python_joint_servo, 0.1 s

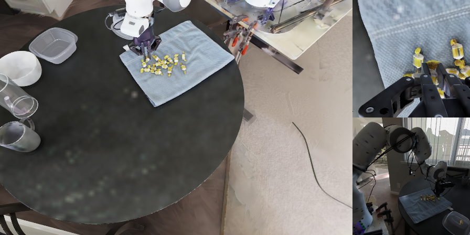R joints -21 44 16 -100 -18 143 -65, 661 -75 57, 3 -1 -100, -94 33 -3, 16. Camera 973 466 695, -30 -34 -89, -75 66 0
arm.servo_j([-0.370, 0.772, 0.275, -1.753, -0.310, 2.499, -1.139])
arm.gripper.move(0.016)

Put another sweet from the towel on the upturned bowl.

arm.servo_j([-0.373, 0.724, 0.254, -1.746, -0.241, 2.426, -0.984])
arm.gripper.move(0.000)
